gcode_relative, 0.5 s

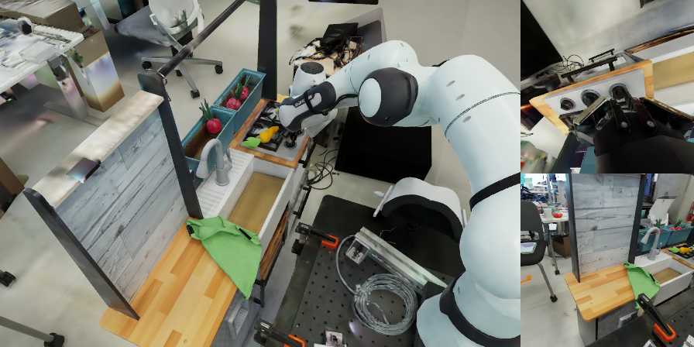R 550 -545 46, 16 -12 -98, 26 96 -7, 22. Camera 245 361 914, 29 -60 -74, -90 -43 0

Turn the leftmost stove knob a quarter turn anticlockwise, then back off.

G91 G1 X-0.3 Y0.1 Z0.9 A0.0 B0.0 C0.0 S22.5
